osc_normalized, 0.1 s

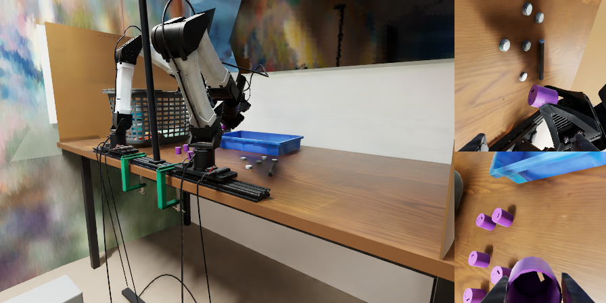R 271 -98 140, 58 64 -51, 26 -74 -62, 27. L 321 46 192, 2 -85 -53, 19 -52 83, 44. Camera -519 -792 242, 74 64 -20, 66 -75 0

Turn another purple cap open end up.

[-0.022, -0.009, -0.072, -0.098, 0.034, -0.015, 0.58, -0.041, 0.017, -0.035, 0.080, -0.071, -0.037, 0.10]
